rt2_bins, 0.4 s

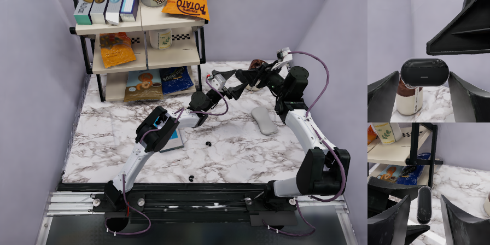R 438 -217 298, 85 52 -2, 50 -83 -27, 45. L 437 -185 256, 45 -72 52, -85 -52 1, 69. Camera -184 54 959, 50 -1 -86, -1 -100 1

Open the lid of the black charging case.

0 127 131 121 127 127 128 146 128 128 128 128 128 128 186
